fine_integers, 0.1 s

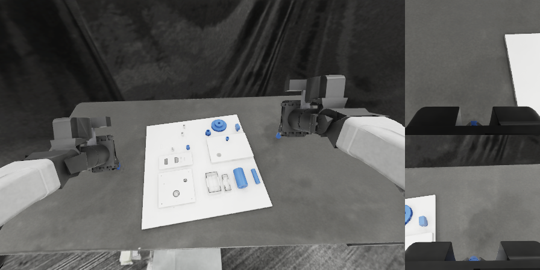R 489 -283 106, 72 -4 -69, -6 -100 -1, 13. L 441 266 47, 63 3 -77, 6 -100 0, 6. Camera 157 -11 544, 61 -2 -79, -6 -100 -2
48947,-28257,10596,28695,-895,12299,1302,44093,26649,4674,-29429,-832,-10516,638

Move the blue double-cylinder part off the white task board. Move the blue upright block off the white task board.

48860,-32236,7876,28522,-2031,11772,0,46197,26736,5088,-28835,-546,-12039,0
